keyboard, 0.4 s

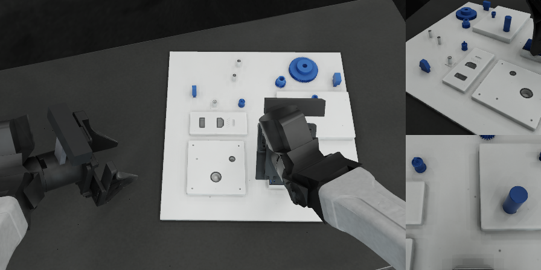R 137 726 287, 1 78 63, 100 0 -2, 48. L -149 673 273, 78 41 48, 53 -1 -85, 73. Camera 763, -1 90 44, 100 1 0

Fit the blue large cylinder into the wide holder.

R> a2 r34 w4 i4 j2
